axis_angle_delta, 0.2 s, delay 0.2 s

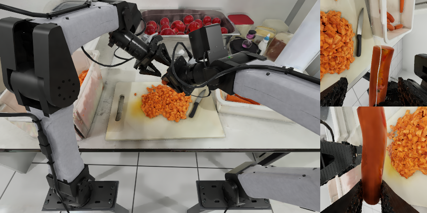R 307 -30 201, 54 56 -63, -27 -60 -76, 23. L 354 -23 205, -10 -77 -64, -20 -61 77, 67. Camera -82 -2 562, 61 -1 -79, -1 -100 1

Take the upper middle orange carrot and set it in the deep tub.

right position: 0.0 0.0 0.0; gripper: 0.0
left position: 0.3 -0.1 0.8; rotation: -0.25 -0.97 0.00 2.0; gripper: 6.8
